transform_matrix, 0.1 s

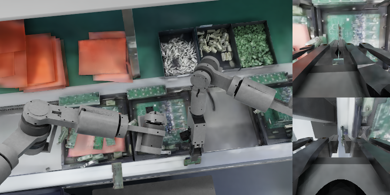R 239 -149 172, -43 1 -90, 90 0 -43, 14. L 382 -3 168, 30 0 -96, 0 -100 0, 1. Camera 18 53 1238, 40 -5 -91, -12 -99 0
right matrix: 0.005 0.902 -0.432 0.239 1.000 -0.003 0.006 -0.149 0.004 -0.432 -0.902 0.172; gripper: 0.014
left matrix: 0.955 0.000 0.295 0.382 0.000 -1.000 -0.001 -0.003 0.295 0.001 -0.955 0.168; gripper: 0.001

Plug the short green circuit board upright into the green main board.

right matrix: -0.011 0.898 -0.441 0.237 1.000 0.015 0.006 -0.149 0.012 -0.441 -0.898 0.166; gripper: 0.016
left matrix: 0.956 -0.001 0.293 0.384 0.000 -1.000 -0.003 -0.001 0.293 0.003 -0.956 0.167; gripper: 0.000
